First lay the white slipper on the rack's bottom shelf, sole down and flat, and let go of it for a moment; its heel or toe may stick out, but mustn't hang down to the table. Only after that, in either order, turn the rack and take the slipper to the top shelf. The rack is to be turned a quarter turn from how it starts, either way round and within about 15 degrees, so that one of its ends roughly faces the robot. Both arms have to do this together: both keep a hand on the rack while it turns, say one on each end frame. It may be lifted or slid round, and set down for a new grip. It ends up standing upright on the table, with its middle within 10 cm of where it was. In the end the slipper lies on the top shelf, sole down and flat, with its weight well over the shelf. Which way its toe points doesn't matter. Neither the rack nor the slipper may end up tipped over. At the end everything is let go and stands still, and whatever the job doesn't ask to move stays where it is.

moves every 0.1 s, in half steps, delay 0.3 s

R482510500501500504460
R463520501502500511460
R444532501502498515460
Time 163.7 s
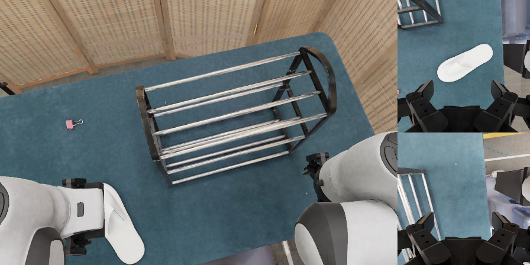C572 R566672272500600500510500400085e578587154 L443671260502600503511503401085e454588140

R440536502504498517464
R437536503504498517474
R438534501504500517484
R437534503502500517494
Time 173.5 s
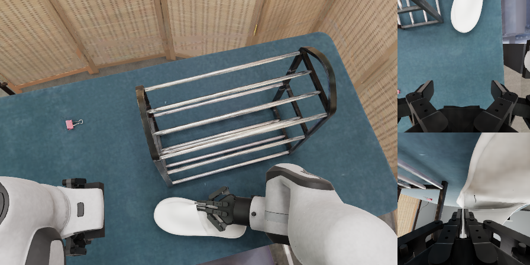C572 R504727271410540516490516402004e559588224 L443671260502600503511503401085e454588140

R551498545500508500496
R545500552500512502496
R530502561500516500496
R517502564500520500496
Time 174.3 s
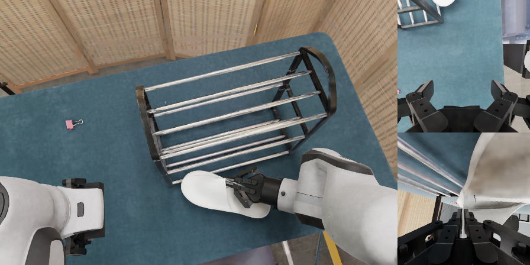C572 R523726290414540531473515405004e564590229 L443671260502600503511503401085e454588140

R468512564500530498496e480512514
R468514564500532500496
R466516555500532498496
R463518549500528498496
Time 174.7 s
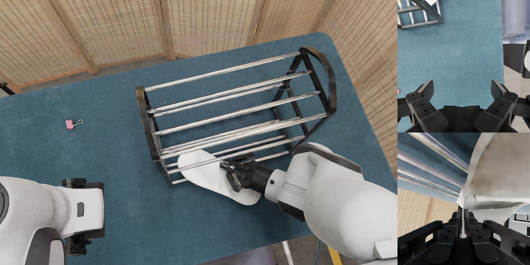C572 R519727304422540547455515412004e560591231 L443671260502600503511503401085e454588140

R472516538500526498496
R479518534500522500496
R485518521500520498496
R486516517502518499496
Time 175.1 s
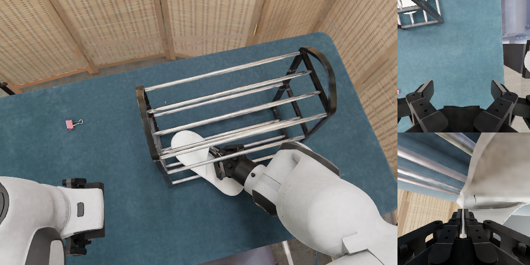C572 R513729315433540563437515424004e555594233 L443671260502600503511503401085e454588140

R491512510500510498496
R497508505
R503504505500500500517
R502502500500500500517
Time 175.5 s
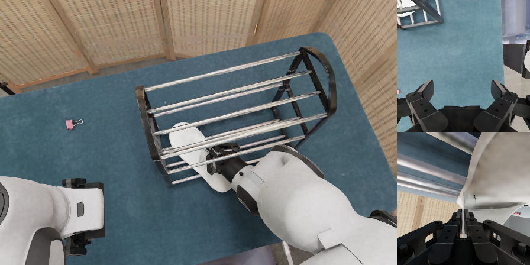C572 R510732318442540571428515433004e550597235 L443671260502600503511503401085e454588140

R499502498500500500516
R500500498500500500513
R506496491
R509494488
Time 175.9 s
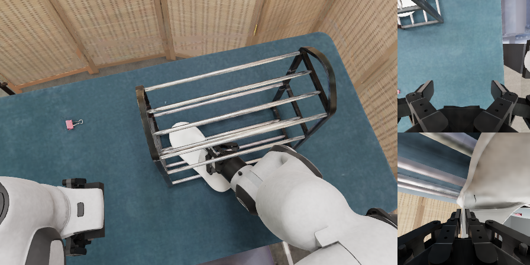C572 R510733319443540571427515433012e550597235 L443671260502600503511503401085e454588140

R512492486e520490495
R506494493e516494500
R506496493
R506496491
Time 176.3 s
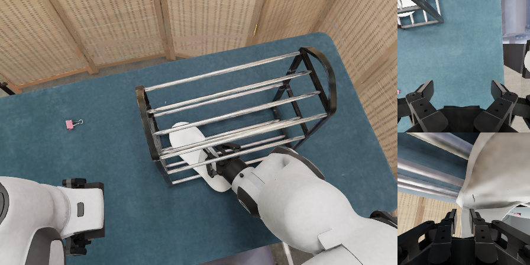C572 R511732317443541571427515433020e551596235 L443671260502600503511503401085e454588140

R507494487
R509492490
R505496495
hold
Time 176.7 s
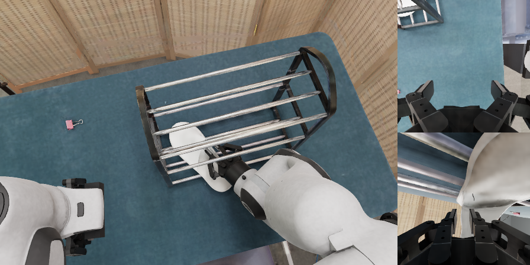C572 R512731316443541571427515433020e553595234 L443671260502600503511503401085e454588140

hold
hold
R493506511
R489512518
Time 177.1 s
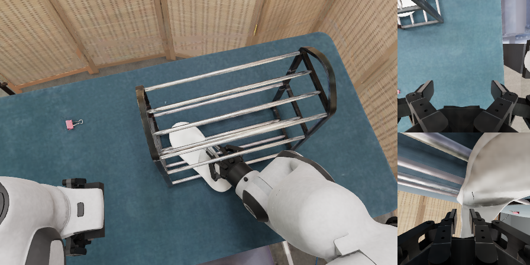C572 R513731315443540571427515433020e554595233 L443671260502600503511503401085e454588140

R489512518
R491510512
R491506510
R489506510
R492506506500500500480
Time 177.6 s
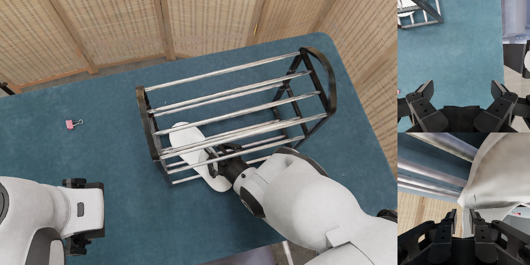C572 R512732317443540571427516433020e552596235 L443671260502600503511503401085e454588140

R498502501500500500480
R500502500500502500483
R500502502500502500492
R500494500
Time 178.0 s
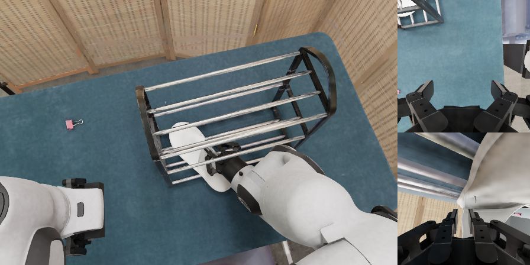C572 R510733319442540571428516433013e552597236 L443671260502600503511503401085e454588140

R498486500
R499488498e514490495
R500494498e513494499
hold
